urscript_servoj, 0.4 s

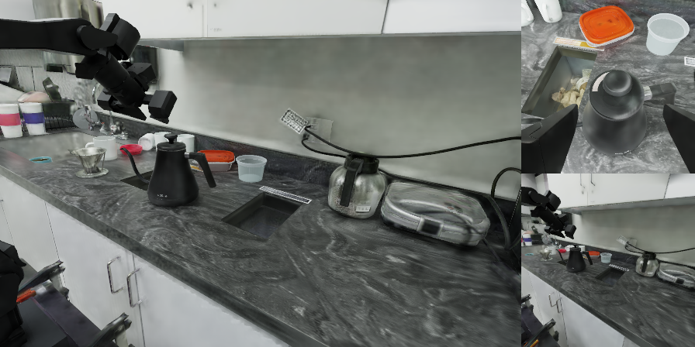R joints 12 82 88 -47 -1 0, 390 84 247, 74 17 -65, 22 -98 -1, 66. Camera -42 -482 357, 82 46 -34, 51 -86 7
servoj([0.2055, 1.4233, 1.5378, -0.8266, -0.0184, -0.0007])
rq_move(60)

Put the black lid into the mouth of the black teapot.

halt
